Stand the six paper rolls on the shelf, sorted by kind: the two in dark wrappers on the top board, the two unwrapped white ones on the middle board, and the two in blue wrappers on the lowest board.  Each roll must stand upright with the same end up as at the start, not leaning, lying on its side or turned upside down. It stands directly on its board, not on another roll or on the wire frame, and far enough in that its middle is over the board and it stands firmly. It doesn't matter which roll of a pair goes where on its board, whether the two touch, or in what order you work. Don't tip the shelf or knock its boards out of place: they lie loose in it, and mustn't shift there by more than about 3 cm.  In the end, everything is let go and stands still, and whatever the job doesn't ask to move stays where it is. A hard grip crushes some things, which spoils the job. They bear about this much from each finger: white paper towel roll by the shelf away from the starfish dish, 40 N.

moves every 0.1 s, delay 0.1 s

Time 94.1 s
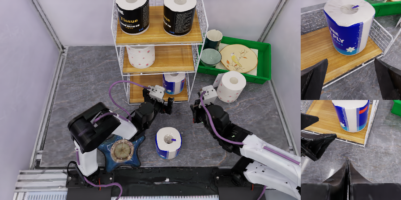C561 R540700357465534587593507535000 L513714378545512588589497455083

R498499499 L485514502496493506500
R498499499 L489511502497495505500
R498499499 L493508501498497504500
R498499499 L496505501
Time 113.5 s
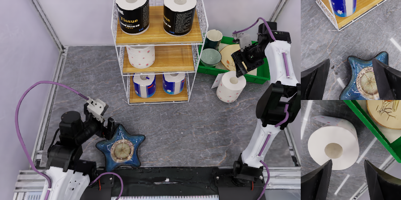C561 R599699398479592532586501552059 L459693339552541575582500443075

hold
R500503501
R500507501
R500516501
R500525501
R500533500
R500533503
R500528506503501499500
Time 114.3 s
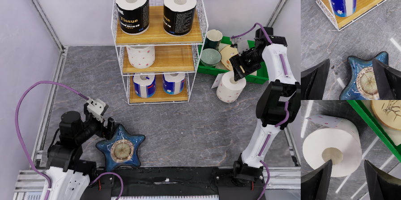C561 R599707397478593529586504552059 L459693339552541575582500443075

R500522508504501499500
R500513508505501499487
R499510506504500499487
R499507504502500499477
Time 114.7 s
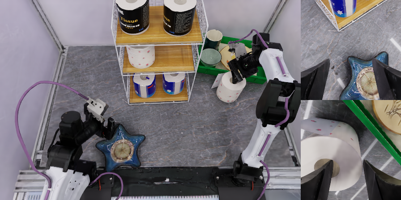C561 R599714398478593531586503552051 L459693339552541575582500443075

R499504502502501499485
R499503501501501499489
R499504500
R499503499
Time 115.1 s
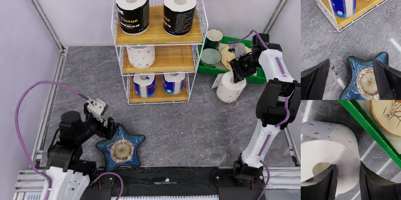C561 R599714399478592532586502552034 L459693339552541575582500443075

R498504499
R499503498
R499503498500501499488
R500502498499501499488
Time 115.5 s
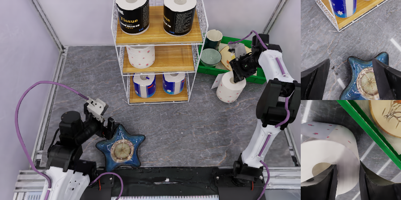C561 R599714400479592534586501551033 L459693339552541575582500443075

R500501498499500499489
R500501498499500499490
R500501497499500500490
R500501498499500500491
R500500497
R500498498
R499491498
R499485498
R499476498
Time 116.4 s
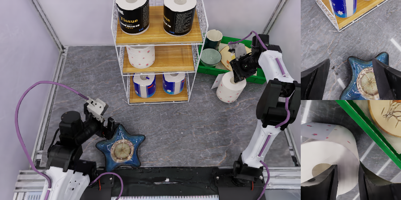C561 R599715400480592534586500550031 L459693339552541575582500443075

R499469498
R499468501
R499470504
R498479503
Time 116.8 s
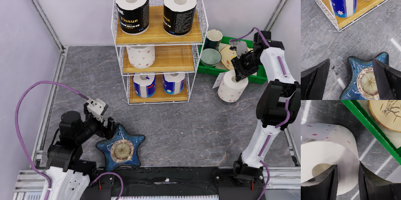C561 R600710398480593532586501550031 L459693339552541575582500443075

R498484503
R498488504
R498488505
R498488507
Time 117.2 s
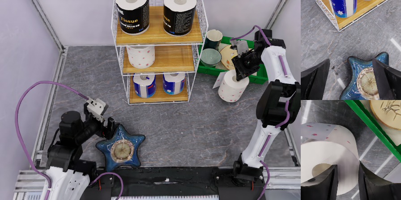C561 R599708397480593531586502550031 L459693339552541575582500443075

R499487507503499501490
R499489507503499500490
R498494505
R497500501
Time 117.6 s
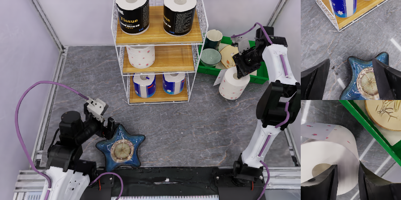C561 R600705399481592534586500550031 L459693339552541575582500443075

R498502500
R499502500
R500502501
hold
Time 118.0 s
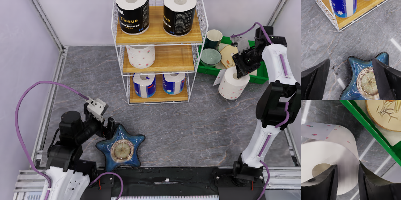C561 R599704399481592533586500551031 L459693339552541575582500443075

hold
hold
hold
hold
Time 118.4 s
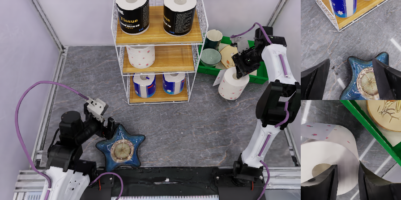C561 R599705399480592532586501551031 L459693339552541575582500443075

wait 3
R497500496500501500490
R494499492500502500490
R485500482500505500490
R477500472500507500490
R467495460502511500490
R465487458505514498490
R465486458506516498490
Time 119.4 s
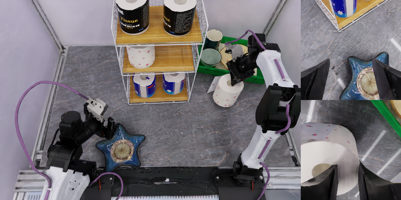C561 R591708389479594529588505548031 L459693339552541575582500443075

R466488459505518498490
R467495459504519498490
R467500458503520498490
R464501459502525498490
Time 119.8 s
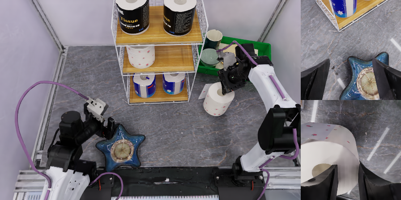C561 R578705375483593533592503539031 L459693339552541575582500443075

R461500463503530498490
R456500470503538498490
R454503474503544498490
R461509480503546498490
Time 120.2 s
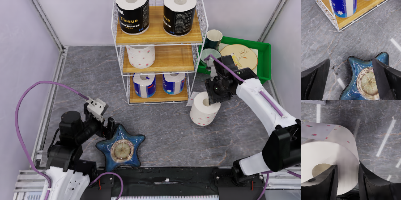C561 R561704363490593536598502522031 L459693339552541575582500443075

R470514483502546497490
R487521491501538496490
R497526497502530495490
R506524502503521496490
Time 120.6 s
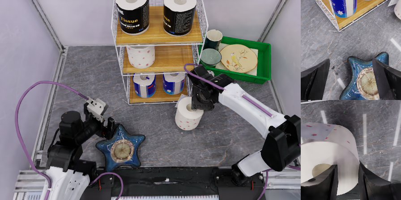C561 R547707356501594535600502491031 L459693339552541575582500443075

R510523502504514496490
R509521503504509496514
R508517504504506496500
R507511505504505496512
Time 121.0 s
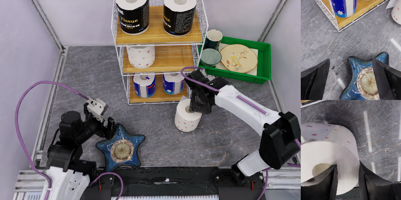C561 R548712356505594535598502479037 L459693339552541575582500443075

R508510504504504495500
R509510503503504495500
R509510502502504495500
R509510501502504495500
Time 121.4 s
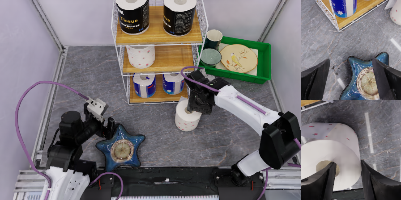C561 R547712357505593536598503479044 L459693339552541575582500443075

R510508500502504494511
R509505499502503495511
R508493498501502495512
R506483498501502497505
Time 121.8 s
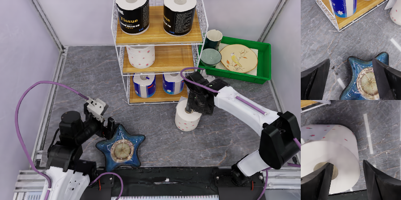C561 R548713357507593537597502477055 L459693339552541575582500443075

R506470497501501497505 L503500500
R506457498502500497500 L506500500
R511456498504497497500 L518500501502498499500
R518462497506494496500 L528500504504496498500
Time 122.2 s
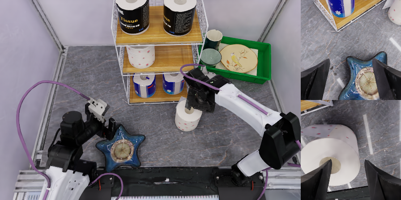C561 R547707358508592538597502476060 L461693339553541574581500442075

R526474495510488495494 L544501507506493496500
R529481498514482494494 L550501514507488494500
R527488500521475494485 L554499520509482493500
R522490504526470495489 L555494525512479491500
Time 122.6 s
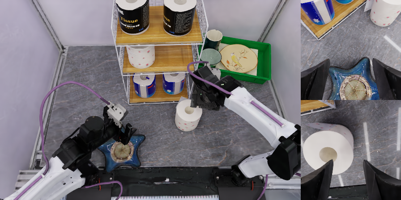C561 R552700356503588547599503488053 L479696335560541569575500434075

R509487509532463499481 L554486526514478488500
R498481513536459504488 L553481526515479485500
R488480521538456509480 L555476523515481484500
R481480526539453512488 L560470521515484482500
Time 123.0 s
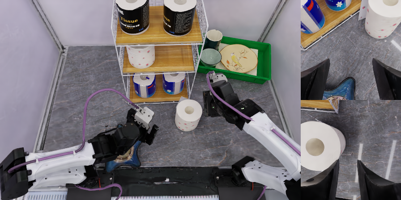C561 R557700354485574566598504519031 L498703338552538576581507442075

R476485535538452516481 L568464519515485481500
R471488540537450519488 L572465517515486481500
R468489541535453520488 L565470515513488483500
R467487539534455521495 L558473513512489485500
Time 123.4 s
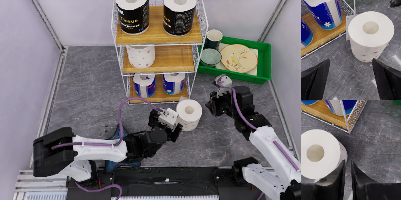C561 R556702363451550571585510552009 L521702342548525584586506449075

R471483528530463517492 L539475512510490488500
R477475519528471514500 L527476510508492491500
R484468510525480509500 L511480507506494494500
R490472504519487505500 L502483506504495496500
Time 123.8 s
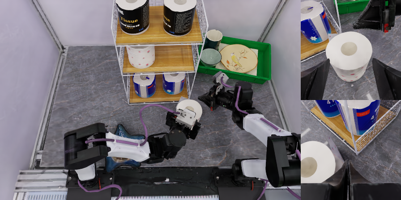C561 R549706372425529559564515575000 L536699344545514588589501454075

R496481501513492502500 L498487504503496498500
R499488500509495501500 L498490503503497500500
R500492499507496500500 L498491503502498500500
R501494500506497500500 L499491503502498500500
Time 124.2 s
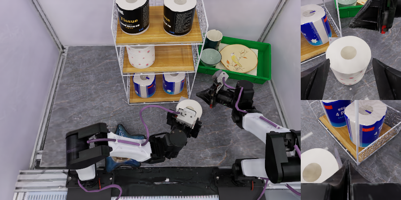C561 R547701373420521556558509581000 L536698345544511589590499456075

R502496499504498499500 L499493502
R501499499 L499494502
L499497501
L499498500
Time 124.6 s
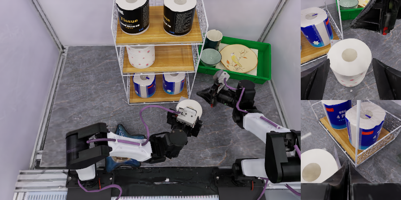C561 R547700373418518555556505582000 L536696345542510590591500458075

hold
hold
R499503497 L499503499
R498505496 L497508498499500501500
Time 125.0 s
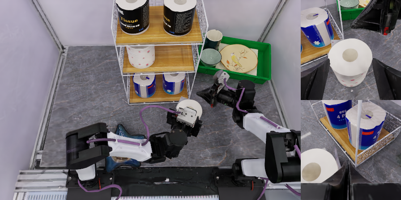C561 R547700373418518555556505583000 L536696346542510590591501458075

R497514495 L496518496
R496519495 L495528494
R496531497 L494544494
R497540501 L494557495
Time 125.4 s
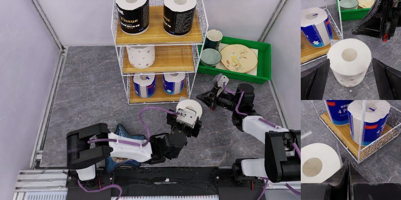C561 R547705370418519554556506582000 L536698345542509590591500458075

R497545503 L495561497
R497542505504501500500 L496558498
R495531506507501500500 L498547500
R493522507509501500500 L498539502500500496500
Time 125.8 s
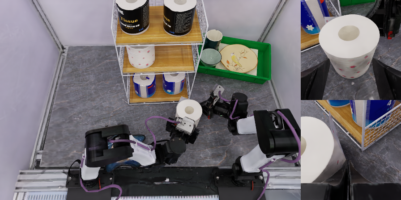C561 R548723368419523553557512581000 L535716344541512590591504458075

R490509506510500501500 L499526505500500496500
R488501504509501501500 L500518508500500497500
R486496500507500501500 L502510510499501498500
R484495496504499502500 L505506510499502498500
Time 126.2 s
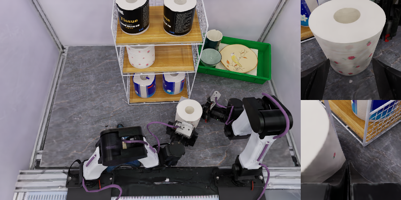C561 R546729368419521554557507582000 L536723344541511590591502458075

R483495491500497503500 L507502509499503498500
R482496487497494503500 L509498508499504497500
R482491486495494504500 L512491504499506498500
R481484486494494504500 L515484502499508498500
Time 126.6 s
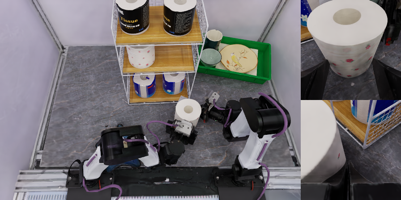C561 R545729368420520557559504581000 L535723346540510591592501460076

R481471489494498505500 L513470500500512497500
R480462491494502505500 L511455498501516496500
R477452492494506506500 L504440496503522495500
R474449492493510506500 L498436492504528495500
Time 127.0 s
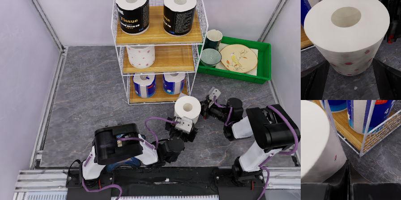C561 R544719370424518562563501577000 L534716348540509591591503459076

R470447491492513506500 L492436489505532495500
R468444494493515505500 L490436487506534495500
R468442495493515505500 L489436485506535494500
R468441494493516505500 L490438482505536495500
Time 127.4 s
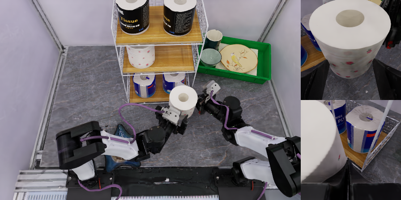C561 R538699369434512574574499567000 L525695350554502584584501446076

R469443493493515505500 L490442479504537495500
R469444492494516504500 L491446476504538496500
R469446490495514503500 L491451474503538497500
R468446489496513502500 L491454473502538498500
